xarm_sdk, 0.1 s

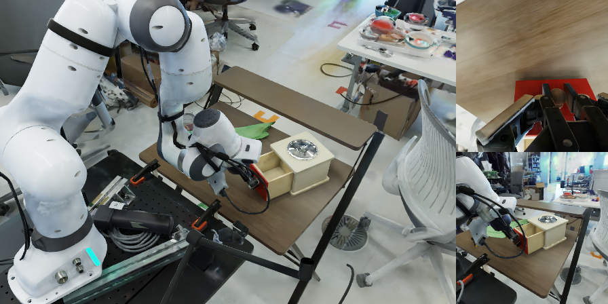R 515 -119 52, 41 -13 -90, 33 94 1, 24. Camera -147 -630 939, 54 50 -67, 68 -73 0
arm.set_servo_cartesian([515.0, -119.3, 52.3, 179.2, 25.3, 160.5])
arm.set_gripper_position(230)

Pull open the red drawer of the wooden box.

arm.set_servo_cartesian([513.4, -120.2, 54.3, 179.9, 25.0, 161.2])
arm.set_gripper_position(2)
